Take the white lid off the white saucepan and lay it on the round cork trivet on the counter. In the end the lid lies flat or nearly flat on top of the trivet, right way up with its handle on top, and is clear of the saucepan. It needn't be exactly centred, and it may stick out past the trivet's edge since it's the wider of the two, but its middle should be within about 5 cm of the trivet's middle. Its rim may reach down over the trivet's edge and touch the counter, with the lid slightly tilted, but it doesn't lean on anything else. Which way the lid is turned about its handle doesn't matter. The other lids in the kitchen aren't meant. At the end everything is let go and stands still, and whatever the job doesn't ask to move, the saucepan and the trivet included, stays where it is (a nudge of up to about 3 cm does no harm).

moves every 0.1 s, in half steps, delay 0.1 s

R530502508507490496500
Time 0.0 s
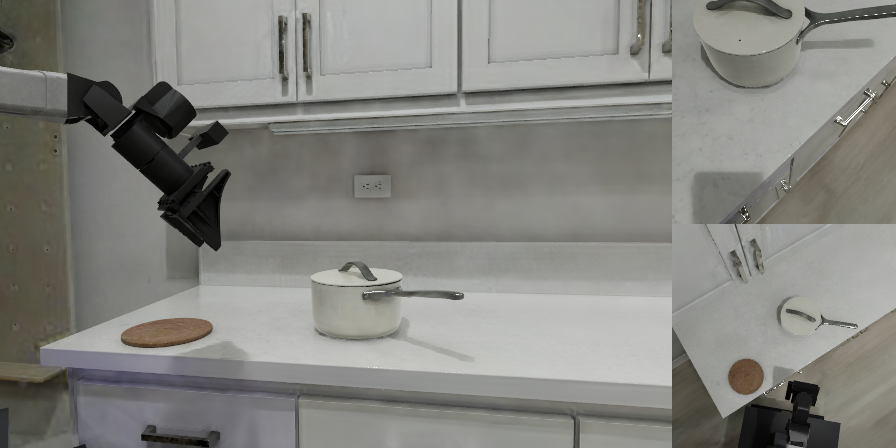C503 R448516425560568541557499418074

R556504515514480492500
R572516520516468490500
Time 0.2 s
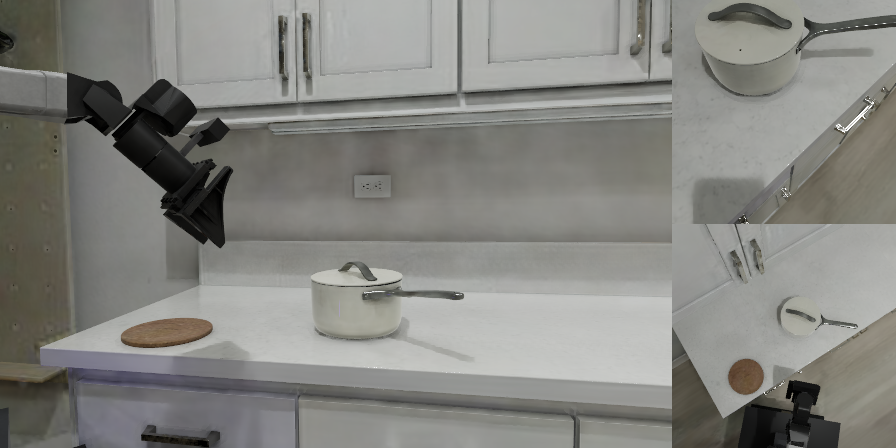C503 R451514426563564544558499418074

R570536527513460496500
R549540528508460500500
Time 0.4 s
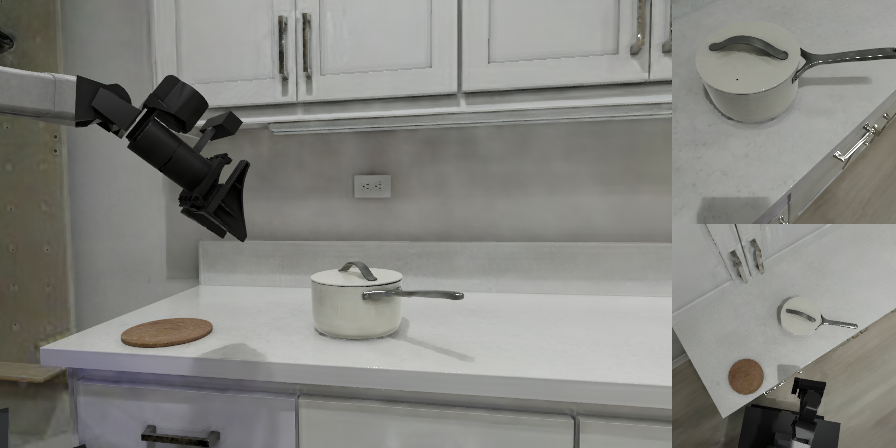C503 R459513427564558550561500421074

R545540532511458500500
R553528535516458496500
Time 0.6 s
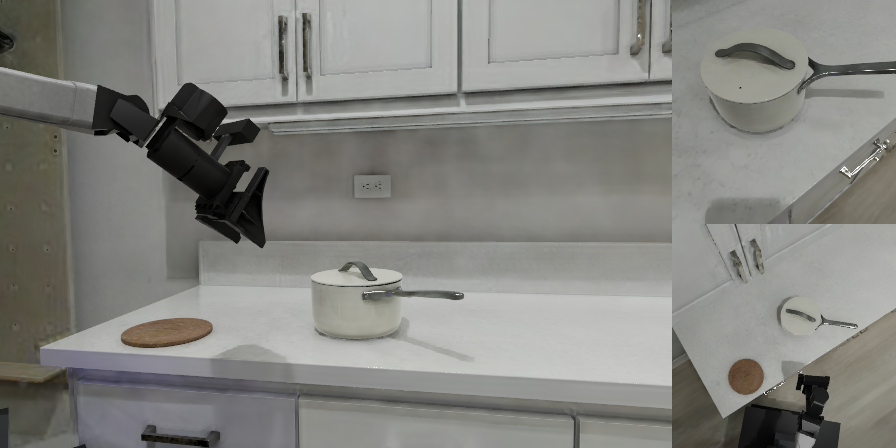C503 R465516428561556557567502426074

R549522531516462496500
R550522532516462496500
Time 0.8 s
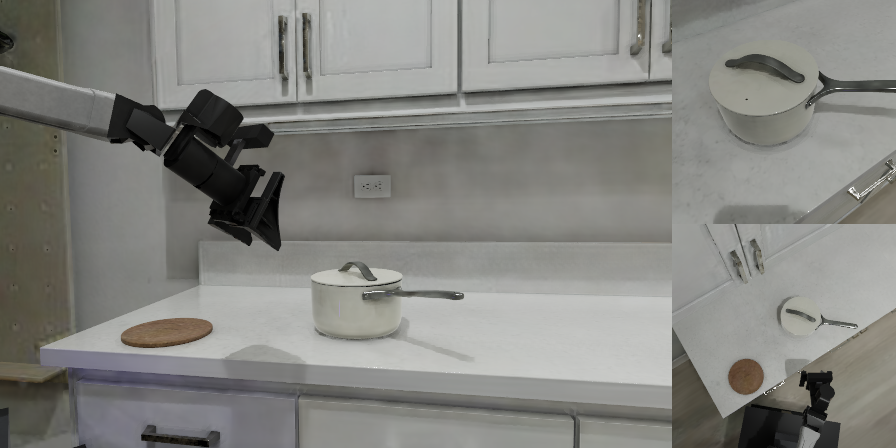C503 R470517430557551564573504432074

R556518535517458492500
R550516532517464492500
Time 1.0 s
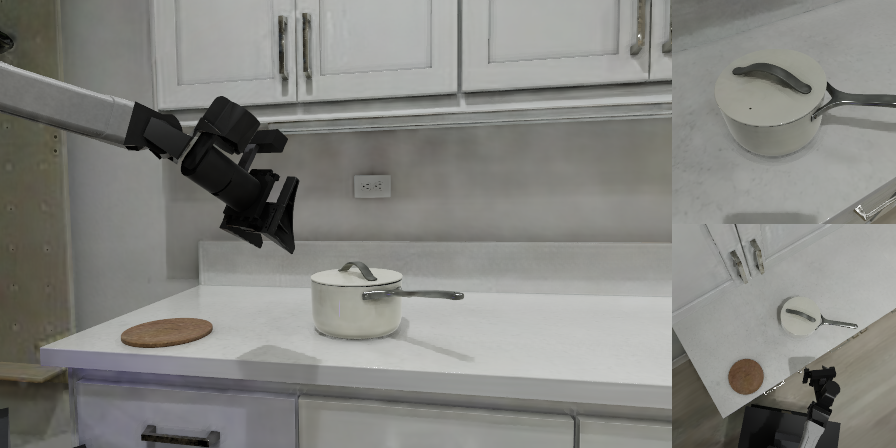C503 R475518432553547571578505438074

R550522532517462495500
R553522538519460493500
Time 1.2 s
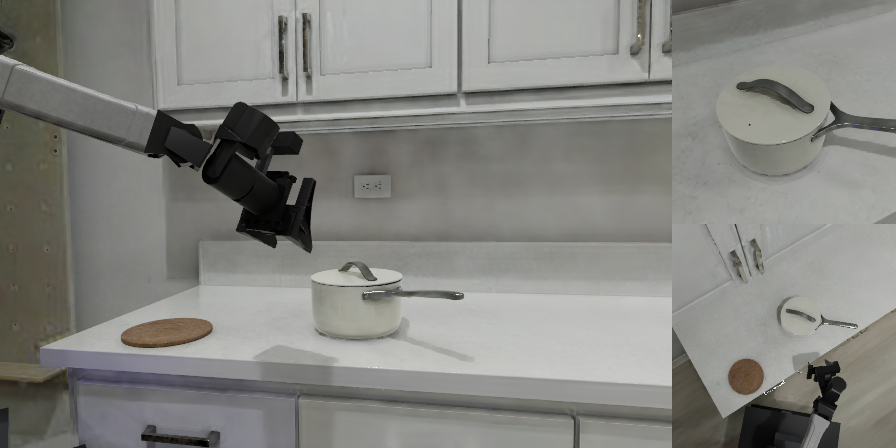C503 R481518434549542577583505445074

R549520534516466493500
R547526535517464495500
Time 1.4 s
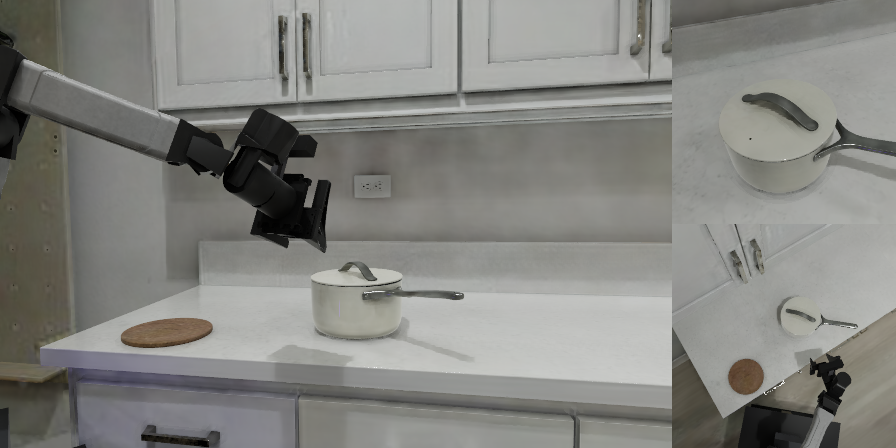C503 R487519437544536582588504452074

R549526536519464493500
R547524535519466493500
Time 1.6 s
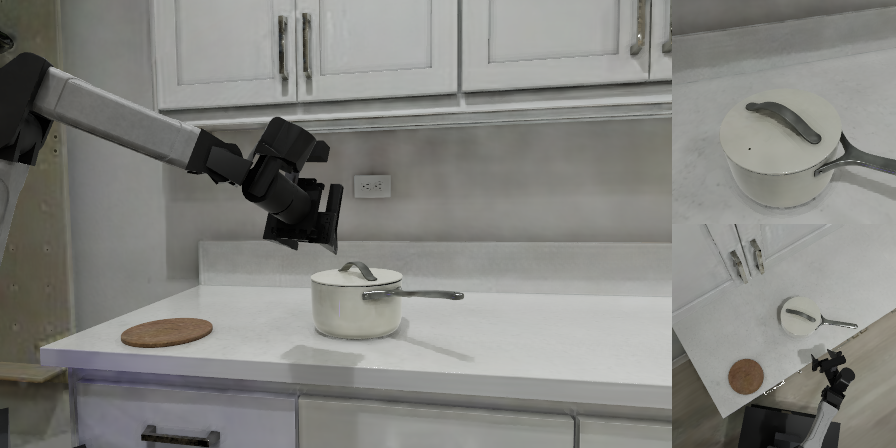C503 R492519440538531587591504459074

R533530532514470497500
R523528530513472499500
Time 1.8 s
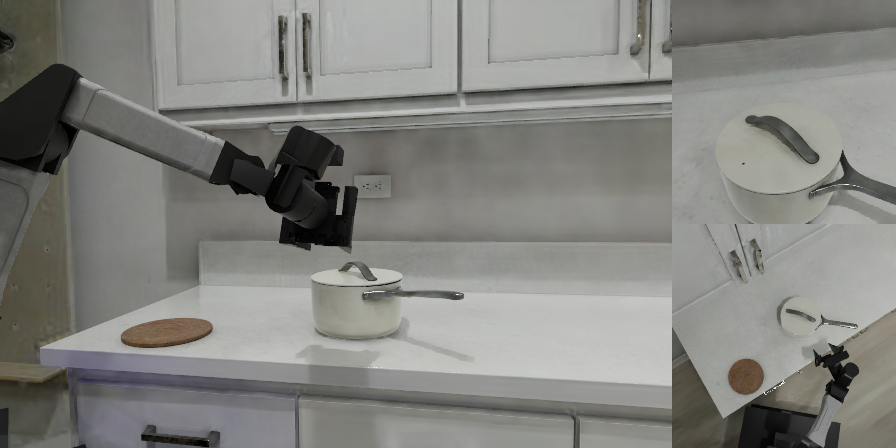C503 R497520442533526591594503466074

R519524529511476497500
R515526524508480500500
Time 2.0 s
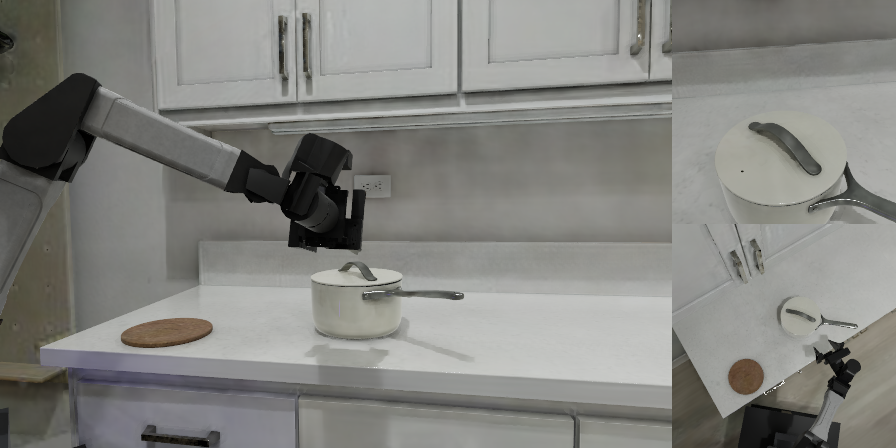C503 R499521445528522594596502471074

R512528519507484502500
R508530517506486503500
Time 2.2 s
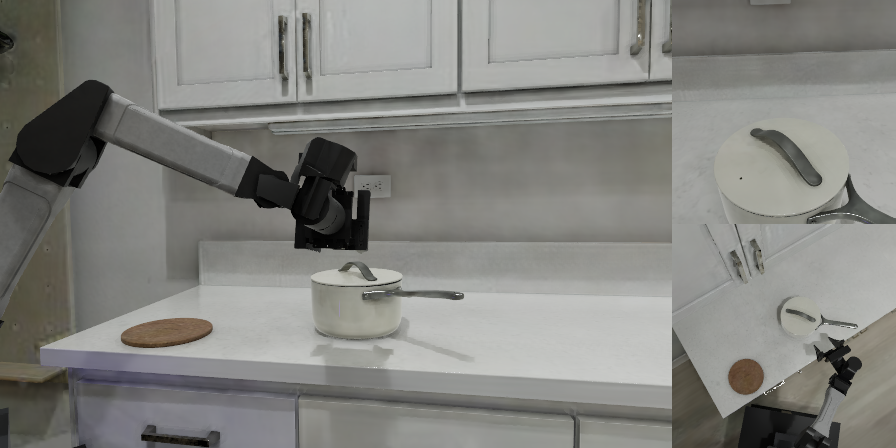C503 R501521447524519595597500475074

R504530518504488504500
R502530520504488504500
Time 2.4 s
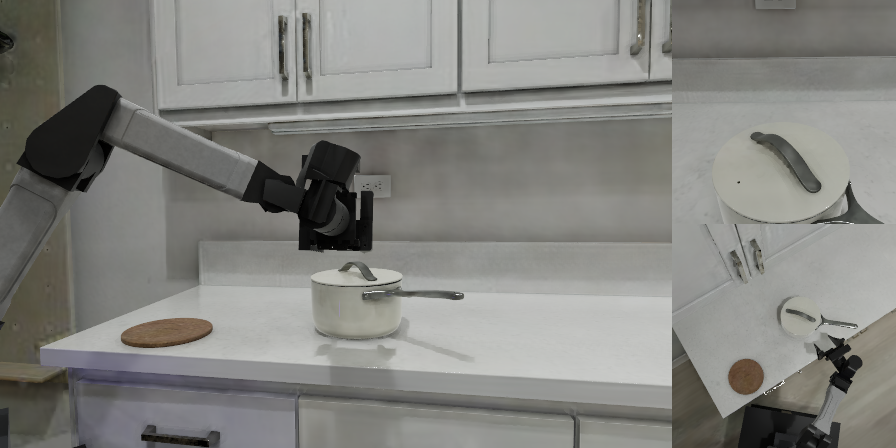C503 R502521448522517596598499478074

R504530518506488506500
R502532517504490507500
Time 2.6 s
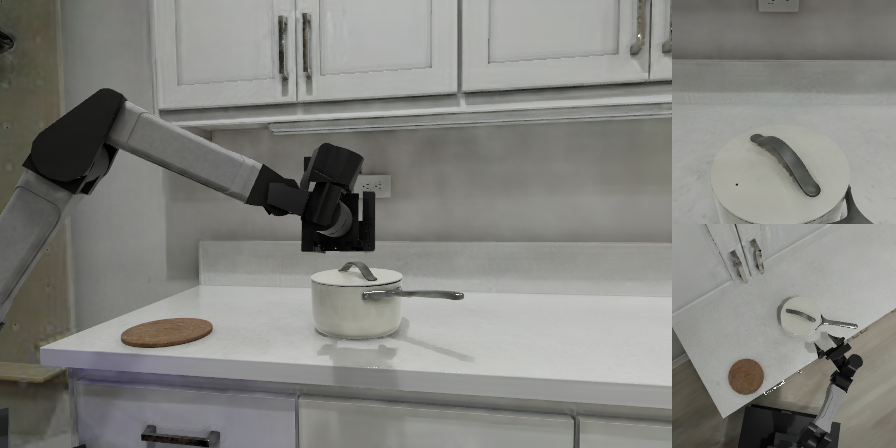C503 R503521448521515597598498480074

R497534514503492509500
R494532511501494510500
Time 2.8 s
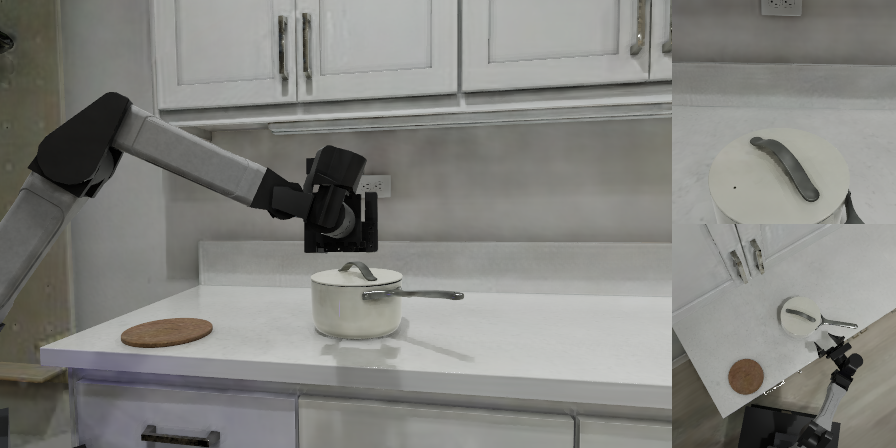C503 R504522449519514597598497481074

R494530511501494510500
R493530510498494510500
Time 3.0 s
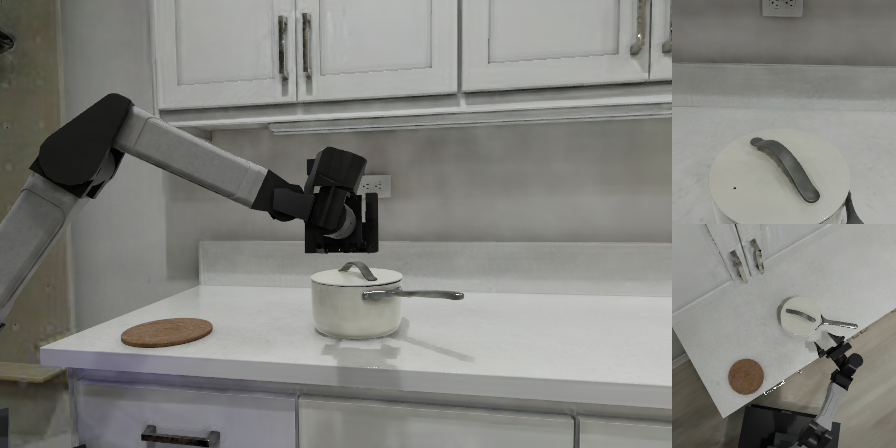C503 R504522449519514597598497481074

R494530508498496510500
R494530508500496508500
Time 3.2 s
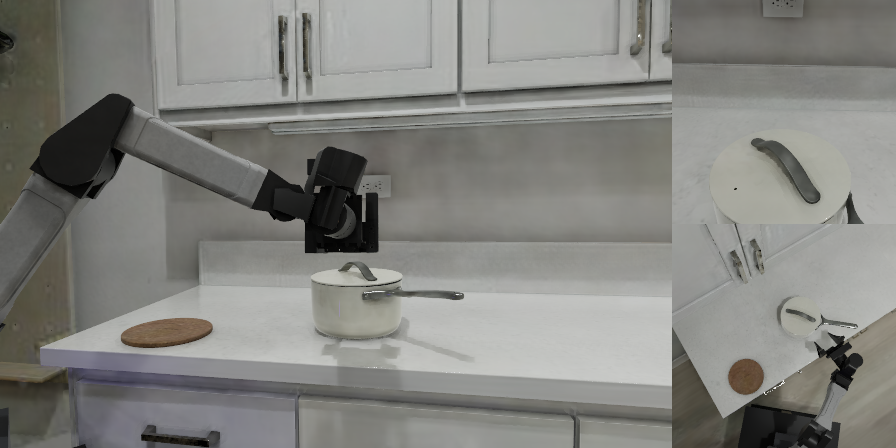C503 R504522449518514597598498482074

R494528508500496508500
R496522507500496506500
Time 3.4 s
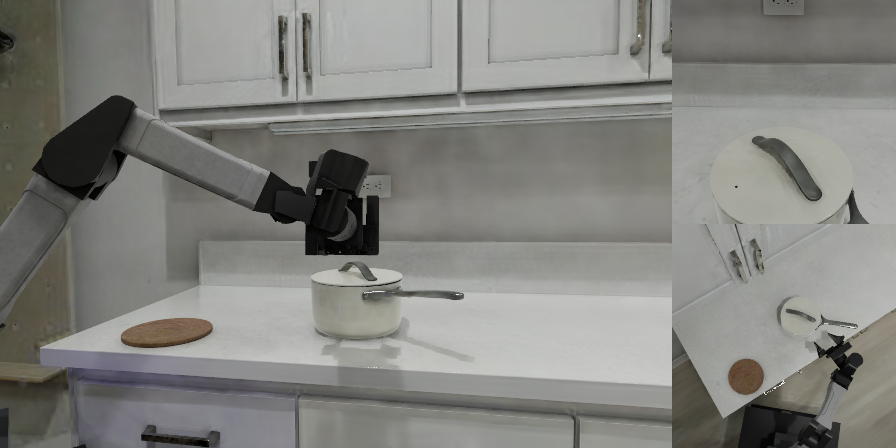C503 R504523450518514597598499482074

R494512506
R496502501
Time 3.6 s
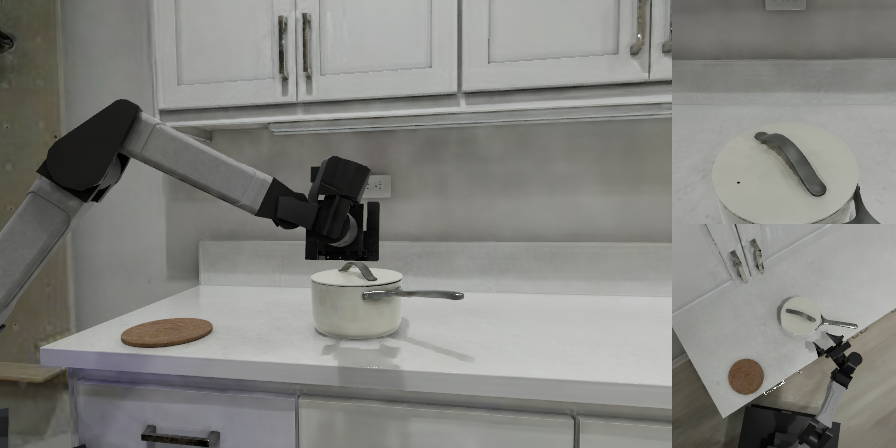C503 R504525450516514598599501483074

hold
hold
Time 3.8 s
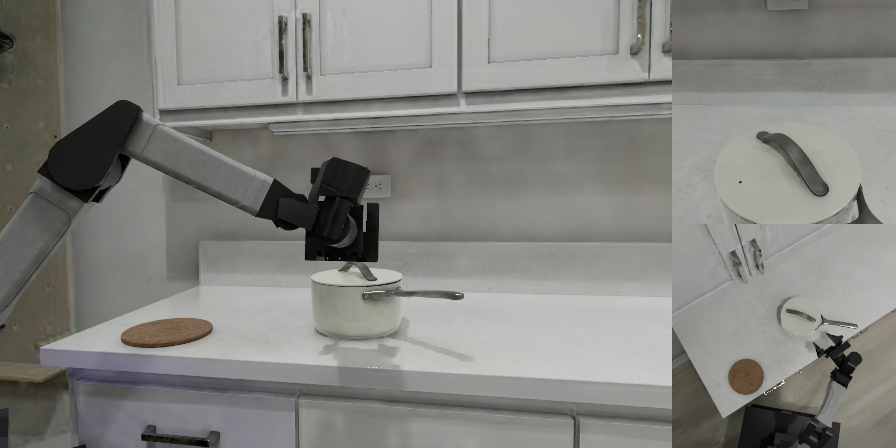C503 R503525451516514598599501484074

hold
R505502528
R513504557503500500500
